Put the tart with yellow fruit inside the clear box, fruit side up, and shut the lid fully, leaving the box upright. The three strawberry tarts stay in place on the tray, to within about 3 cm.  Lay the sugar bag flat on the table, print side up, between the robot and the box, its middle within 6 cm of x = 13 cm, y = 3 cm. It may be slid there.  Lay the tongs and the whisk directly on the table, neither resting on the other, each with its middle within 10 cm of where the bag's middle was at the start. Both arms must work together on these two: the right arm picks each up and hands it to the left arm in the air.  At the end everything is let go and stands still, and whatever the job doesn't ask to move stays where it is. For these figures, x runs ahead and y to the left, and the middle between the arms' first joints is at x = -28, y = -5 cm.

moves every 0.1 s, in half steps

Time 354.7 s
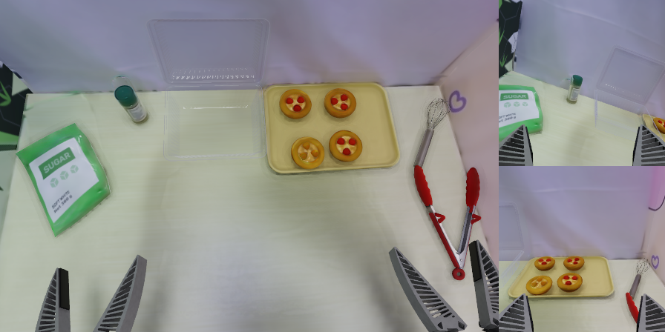C573 R576613256492536593600502507119e567573093 L454614251499535594593467513119e472575088

L485510517498500504500
L469520531495500506500
L461524545494502508486e437578549
L460522554494502508487e422578557
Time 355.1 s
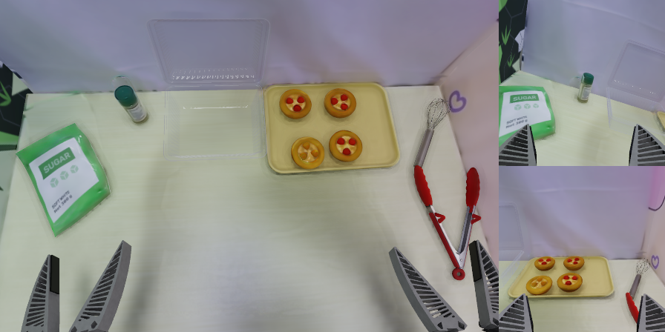C573 R576613256492536593600502507119e567573093 L446618256497539592595472515107e466585094

L473516545495504509495
L473516545495502509491
L463526546494502508491
L460524549495502509495e446548562
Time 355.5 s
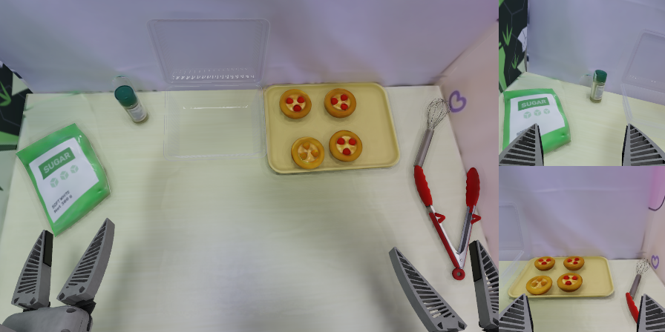C573 R576613256492536593600502507119e567573093 L439623265495543590597479515094e456597106

L461522550495502509490e443540563
L457526550493502510490
L460524549493502510500
L459522551493502510490
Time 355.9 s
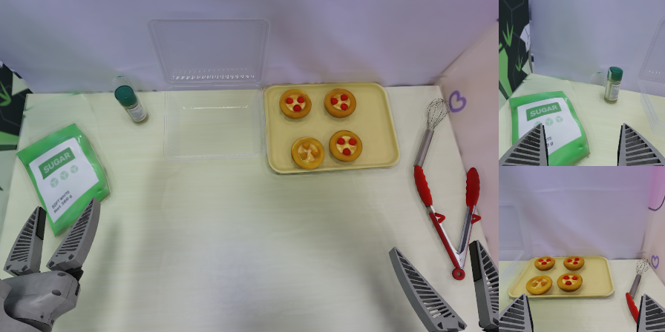C573 R576613256492536593600502507119e567573093 L431629274493547588598486515081e446604118

L452526550493500510490
L453524548495500511495
L458522544495500511490
L465520538494500508490
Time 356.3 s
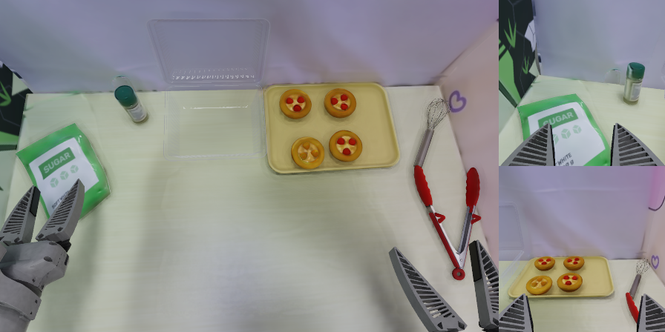C573 R576613256492536593600502507119e567573093 L422634283490550586599493515065e439606129

L469516531494500508500
L473514527496500507500e468496528
L484508514
L491506513499502502496
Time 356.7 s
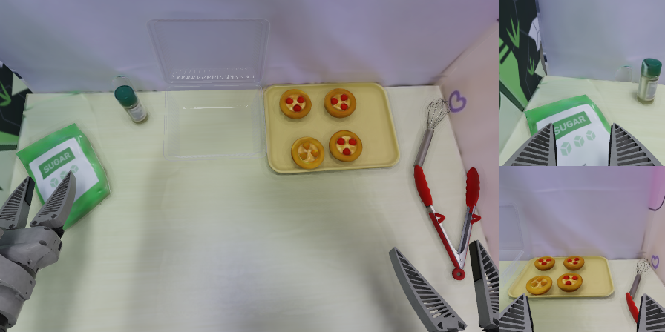C573 R576613256492536593600502507119e567573093 L417636287488552585599497516062e434606134

L490506515499502502500
L490504515499500502500
L494504512
L493504510498500504500
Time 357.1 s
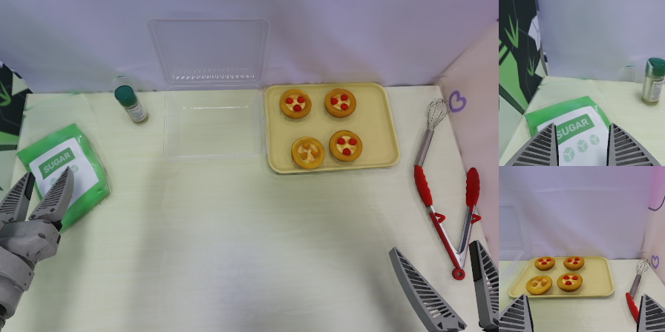C573 R576613256492536593600502507119e567573093 L416637290488552584599498515058e432606137

L491504509
L490506506
L490508506
L494504508499500502500e483492507
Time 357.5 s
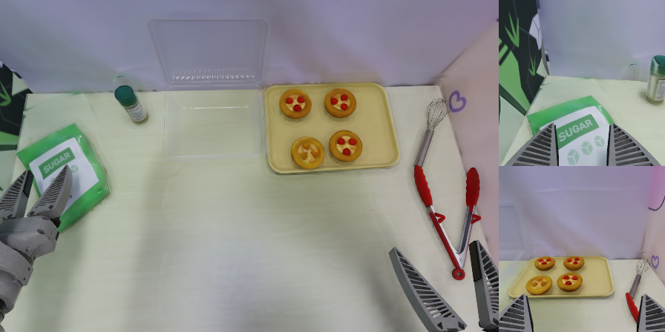C573 R576613256492536593600502507119e567573093 L414638291487553584599500516058e431606138

L496500504e484494505
hold
hold
hold
L502504501
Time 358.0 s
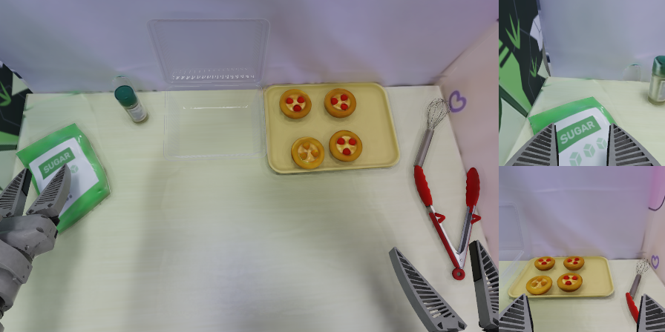C573 R576613256492536593600502507119e567573093 L414638291487553584599500515058e429605138

L502510501
L502512501
L499512502
L499512502
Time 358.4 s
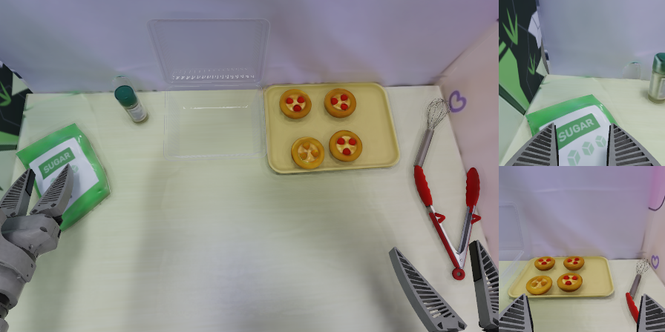C573 R576613256492536593600502507119e567573093 L414640292487553584599500515058e429605138

L497512501
L497512501
L497510501
L500510500
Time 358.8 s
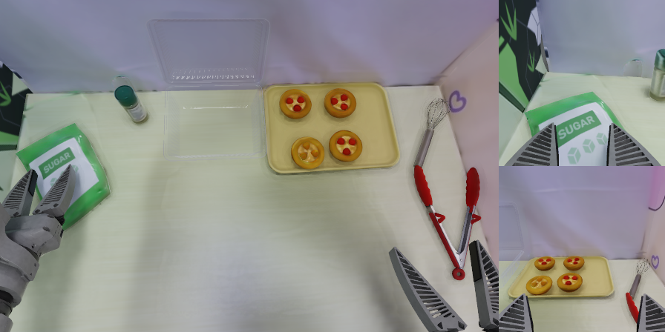C573 R576613256492536593600502507119e567573093 L414642292487553584599500515058e429605138

L500512500
L498512499
L497512501
L499512502
